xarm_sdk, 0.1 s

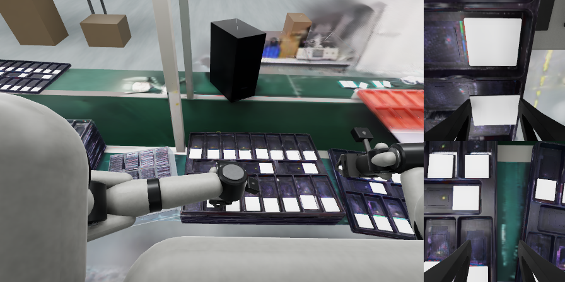R 469 -382 115, 53 0 -85, 0 -100 0, 47. L 388 28 47, 1 8 -100, -100 -1 -1, 46. Base. Camera 62 56 656, 69 -1 -73, 1 -100 2
right.set_servo_cartesian([468.6, -381.8, 115.1, 179.8, -31.7, 0.2])
right.set_gripper_position(444)
left.set_servo_cartesian([387.8, 28.3, 46.7, -179.6, 4.7, -89.6])
left.set_gripper_position(438)
base.move(0.0, 0.0, 0.0)

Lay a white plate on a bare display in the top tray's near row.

right.set_servo_cartesian([468.5, -381.8, 115.1, 179.8, -31.8, 0.2])
right.set_gripper_position(454)
left.set_servo_cartesian([389.9, 28.2, 45.0, -179.6, 4.7, -89.6])
left.set_gripper_position(406)
